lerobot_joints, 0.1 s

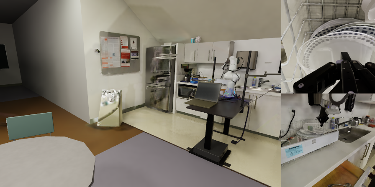R joints 17 24 5 -96 -11 137 27, 697 255 175, 30 2 -95, -1 100 2, 0. Camera -3007 -694 587, 71 67 -23, 69 -73 0
{"j1.pos": 17.1, "j2.pos": 24.4, "j3.pos": 5.0, "j4.pos": -95.5, "j5.pos": -11.4, "j6.pos": 136.6, "j7.pos": 26.8, "grip.pos": 0}

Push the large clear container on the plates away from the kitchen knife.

{"j1.pos": 18.8, "j2.pos": 26.3, "j3.pos": 2.9, "j4.pos": -94.7, "j5.pos": -15.4, "j6.pos": 141.2, "j7.pos": 30.7, "grip.pos": 0}
